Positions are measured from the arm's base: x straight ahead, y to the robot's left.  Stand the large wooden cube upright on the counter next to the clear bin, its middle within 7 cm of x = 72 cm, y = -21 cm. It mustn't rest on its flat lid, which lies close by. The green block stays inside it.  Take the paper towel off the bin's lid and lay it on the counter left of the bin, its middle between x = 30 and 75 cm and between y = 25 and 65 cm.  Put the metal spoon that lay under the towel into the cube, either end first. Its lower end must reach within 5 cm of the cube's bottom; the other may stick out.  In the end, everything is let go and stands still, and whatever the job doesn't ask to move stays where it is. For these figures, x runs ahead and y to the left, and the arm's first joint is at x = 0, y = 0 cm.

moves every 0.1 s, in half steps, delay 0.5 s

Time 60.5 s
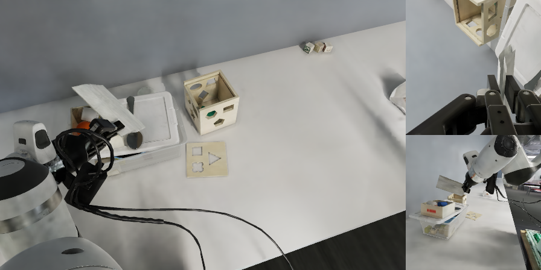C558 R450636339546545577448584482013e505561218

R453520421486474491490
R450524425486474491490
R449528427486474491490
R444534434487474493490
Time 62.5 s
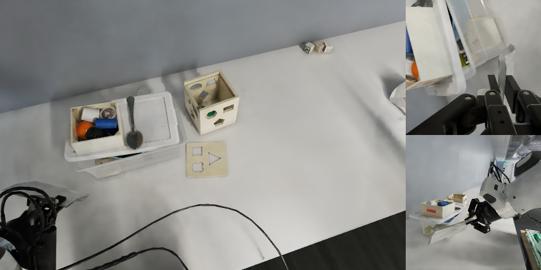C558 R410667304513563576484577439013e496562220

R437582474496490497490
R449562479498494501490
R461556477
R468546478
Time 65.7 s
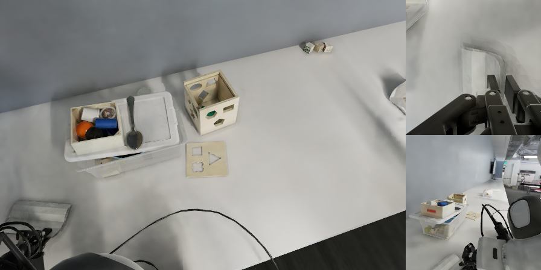C558 R392697292507567574495574433013e473572233

R502498499500500500521
R504498498500500500521
R503498496500500500519
R501492479500500500509
R499486462
R504472442498502501500
R511458425497506504500
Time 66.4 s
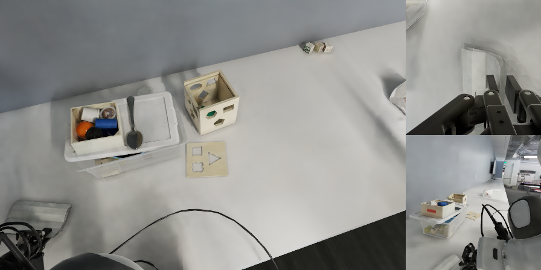C558 R392697292507567574495574433025e473572233

R530436449491514509500
R548416480486520512500
R559408515485524514500
R560408534481524516500
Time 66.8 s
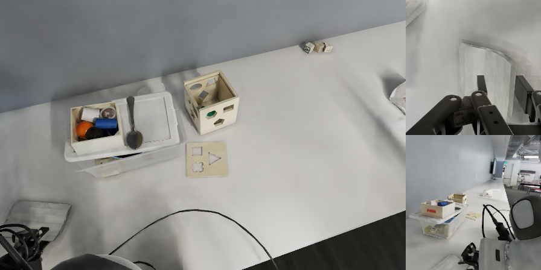C558 R390697289506567574495574433035e474571231

R554418544478524518500
R549426547476524519500
R542432550476524519500
R535436551477524521500
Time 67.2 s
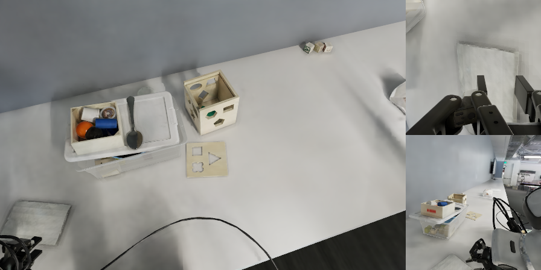C558 R393687284508571570485571431035e481568227

R530438554477524521500
R525436557477524521500
R519436560477524521500
R517436563476524524500
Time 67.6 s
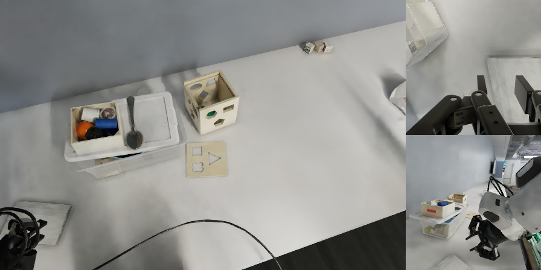C558 R400674292511577562469562428035e491563222

R518438565476524524500
R521440568478524523500
R523444571477524521500
R526448572477526521500
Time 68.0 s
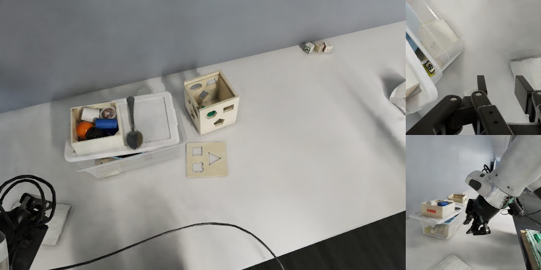C558 R406665301512584553454552428035e497562220

R527454574476526519500
R528458576476526519500
R528466580476524519500
R527474583476524519500
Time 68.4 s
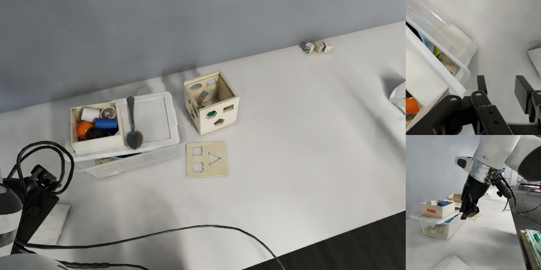C558 R410656311508590543439538431035e500561221

R527484587476524519500
R526490590476524519500
R525494593476524519500
R526498595478524518500
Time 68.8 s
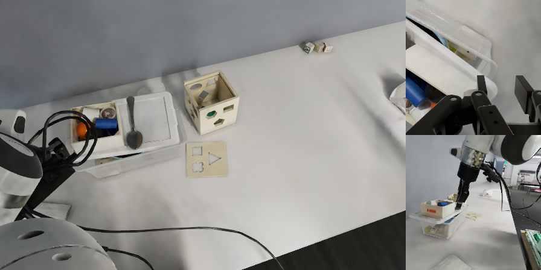C558 R417648322504594533426525437035e501562223

R526500595478522518500
R526502595478522518500
R527504596478522518500
R528502598479522520500
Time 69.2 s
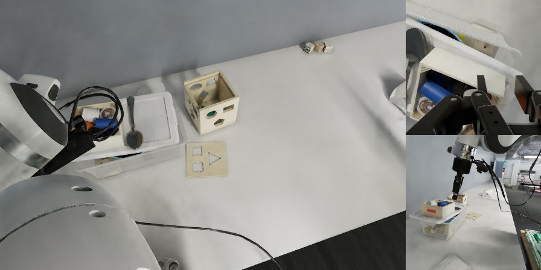C558 R424645334498597523417511446035e500562228

R526502599481522519500
R527502601481522519500
R527504601481520519500
R525506602481520519500
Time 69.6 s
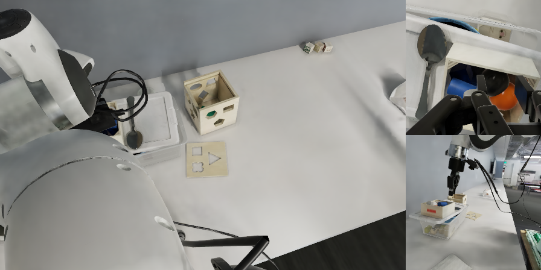C558 R430645346492599514410499457035e498565235

R524520600483516515500
R522532599486512512500
R517548595491506509500
R514560589496502505500
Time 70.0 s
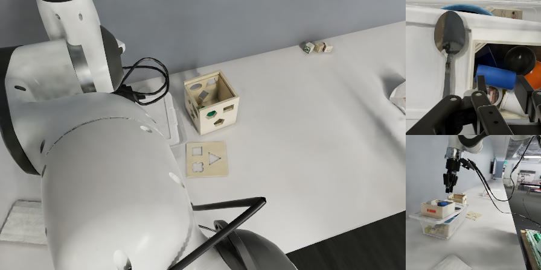C558 R437645358484599506406487470035e496568245

R510570580
R505574571
R497554555
R490550546
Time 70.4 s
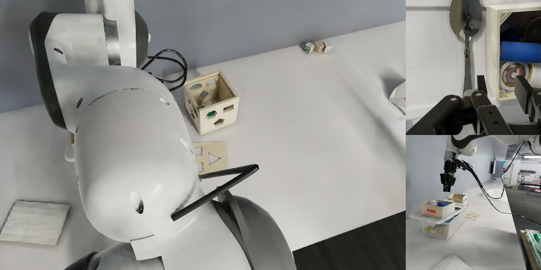C558 R443649370478598501404479479035e494574255

R484548540
R484536531
R482538527
R481536523
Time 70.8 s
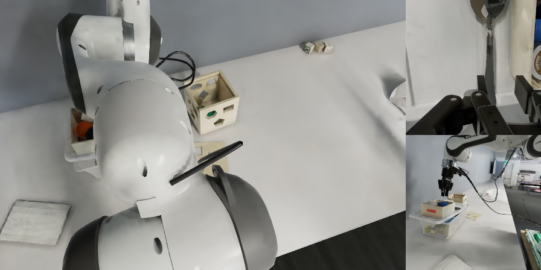C558 R447659378479598499404479480035e493580263

R479536520503498505500
R480530517
R479528515
R480526515
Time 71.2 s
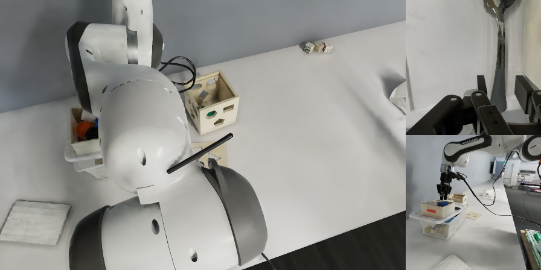C558 R446665380479598499404479480035e492583267

R480524515
R480524513
R481526512
R481522512
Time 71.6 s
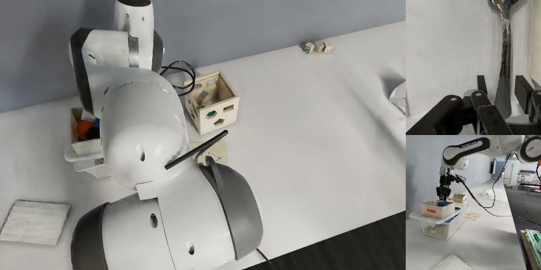C558 R446669381479598498404479480034e491585268

R485518510
R485512510
R487510509
R487508509
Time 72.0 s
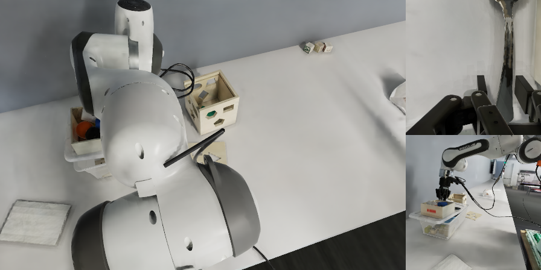C558 R445672382478598498404478480034e490586269

R487508509
R489508505
R494506505
R497504504
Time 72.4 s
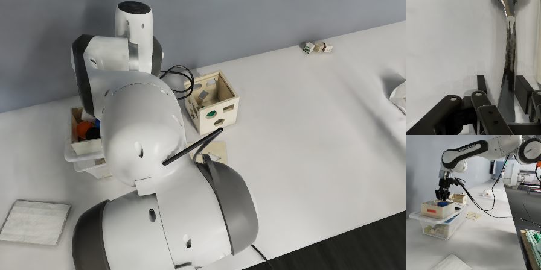C558 R444673382478598498404478480034e490587269

R501504502
R503504501
R503504501
R503504501
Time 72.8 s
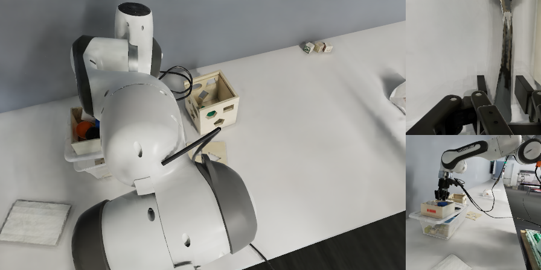C558 R443674383477597499405477479034e490587270

R503504501
R503504501
R503504501
R503504501
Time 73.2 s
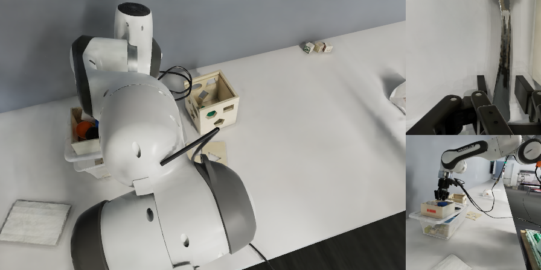C558 R442674383476597500405477479034e490587269

R503504501
R503504501502500499466
R503504501502500499466
R500504500500500500469
R495502496499500498479
R493502495499500498482
R495502494499500498482
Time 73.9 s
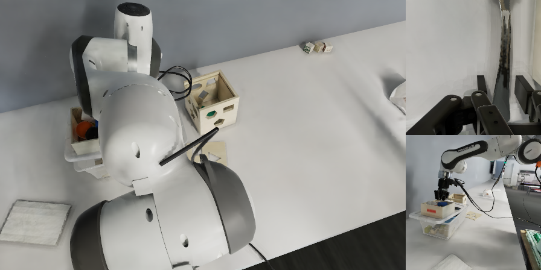C558 R443674383477597500405477479031e490587269

R495502494497500499482
R498502496
R500502496
R500502496
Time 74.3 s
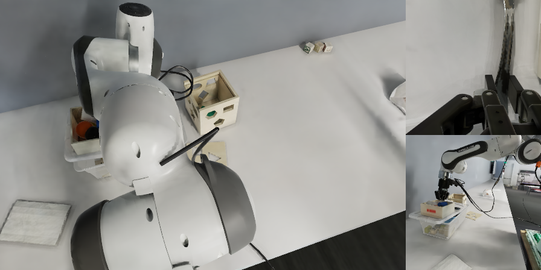C558 R443674384477597501405477479018e490587269

R500502496
R507476496
R513450495
R521418496
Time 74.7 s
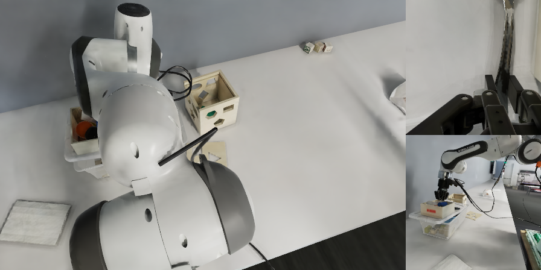C558 R443674383477597500405477479018e489587269

R529386499
R529392503
R526412502
R521440501
R516460501
R514466502
R514466502
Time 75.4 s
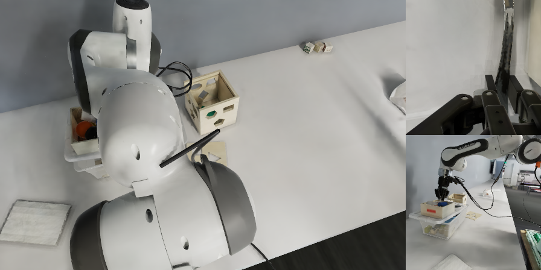C558 R444667383477597499405477478018e490586269

R512468501
R509474500
R504484498
R501494497
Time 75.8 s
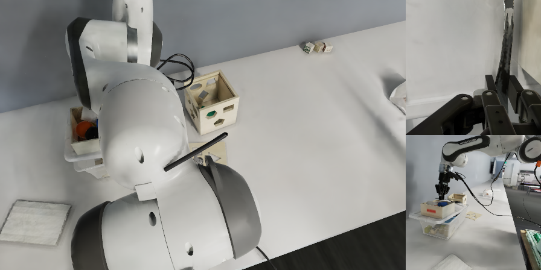C558 R445664383477597499405477478018e491585268

hold
R497506499
R497506499
R497506499
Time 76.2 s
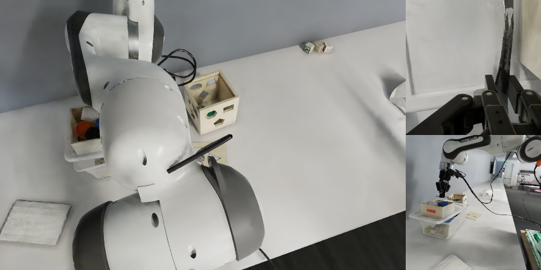C558 R446659383477597499405478479018e492585268

R497506499
R497506499
R497506499
R498504501
R498504501
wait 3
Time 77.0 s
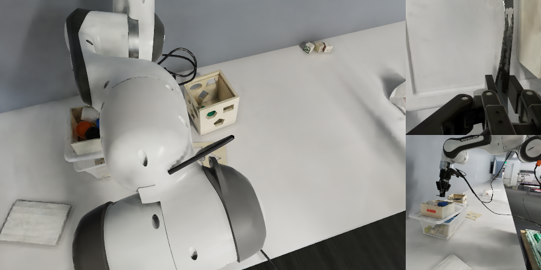C558 R446659383477597499405478479018e492584268

hold
R513492511510500502490
R526484520517500502490
R547472530526498502490
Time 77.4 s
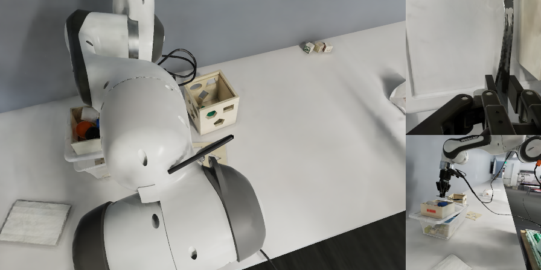C558 R446660383477597499405478479018e492584267

R567460531533496503490
R581450530536494504490
R586448528538492503490
R587448525538492503490
R583450525539492505490
R580452524539494505490
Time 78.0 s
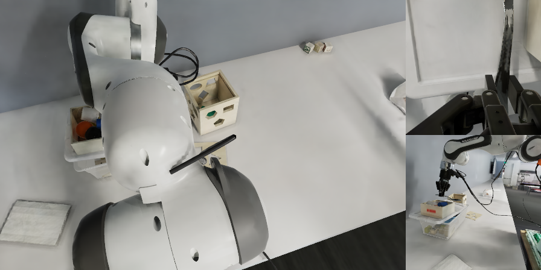C558 R449658389476597510405479478018e493582266

R578454525539494507490
R579454527539494507490
R579452527539494507490
R580452529539494505490
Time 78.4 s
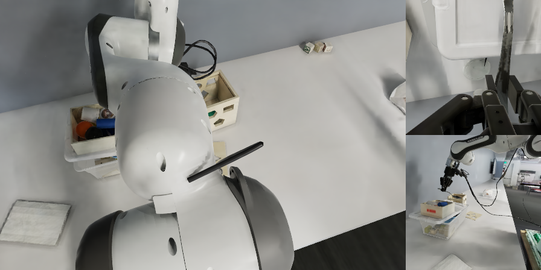C558 R461651396475593528405483472018e497577261

R578450529540494504490
R574450530540494504490
R574452530540494504490
R575454531540494504490
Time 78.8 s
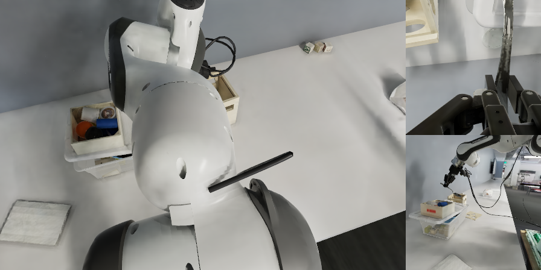C558 R472644403473585545406487468018e501574257

R578454534542494503490
R575482529539494502490
R573508523537494501490
R555546510524496499490
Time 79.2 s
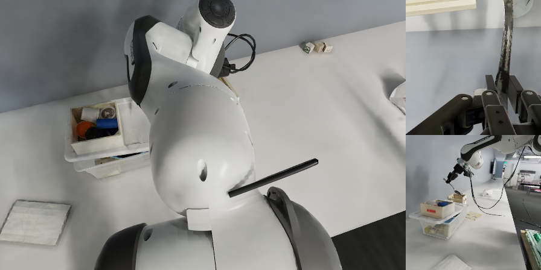C558 R484638409470574561407492464018e505572255

R538572503514498497490
R522586495509500495490
R512590494505500497490
R511590490
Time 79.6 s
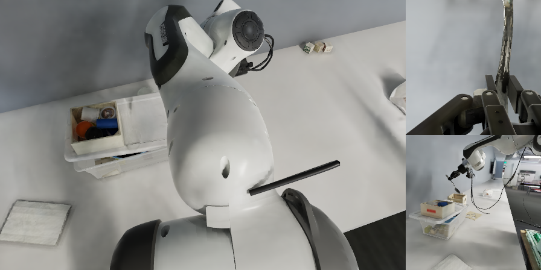C558 R494634414466559573408496460018e508572256

R515586490
R515560494
R516552496
R514542497505500497490
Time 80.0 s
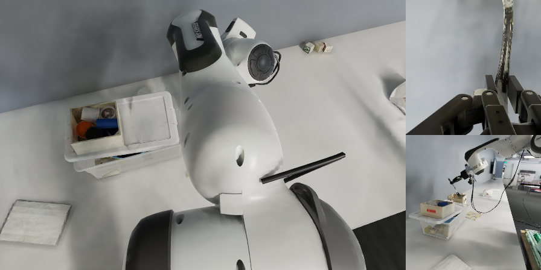C558 R498646413465556575409498460018e510574258

R514540497
R514536497
R513532500
R512526501
